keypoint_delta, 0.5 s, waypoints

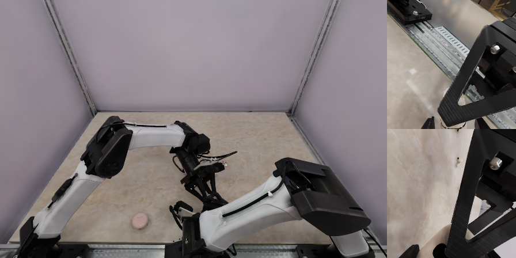R 57 558 309, 14 42 90, 17 -90 40, 56. L 45 553 329, 49 39 -78, -69 -38 -62, 37. Camera 642, -1 64 77, 100 1 0

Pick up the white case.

R500500500501494503499506498 L500504500503502503497499497
